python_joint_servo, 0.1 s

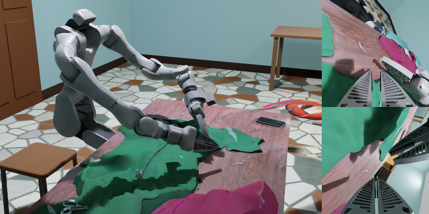R joints 17 -60 -128 -84 -33 -1 -21, 721 -199 89, 75 54 -38, -3 60 80, 3. L joints 29 20 41 -81 -105 40 31, 667 -128 100, 49 -67 -55, -16 -69 70, 23. Camera 1014 -1666 808, -32 88 -34, 94 34 0
right.servo_j([0.303, -1.053, -2.228, -1.468, -0.578, -0.009, -0.361])
right.gripper.move(0.003)
left.servo_j([0.503, 0.356, 0.722, -1.406, -1.834, 0.691, 0.537])
left.gripper.move(0.023)

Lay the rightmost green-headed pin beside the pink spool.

right.servo_j([0.259, -1.040, -2.218, -1.458, -0.589, -0.058, -0.419])
right.gripper.move(0.000)
left.gripper.move(0.022)
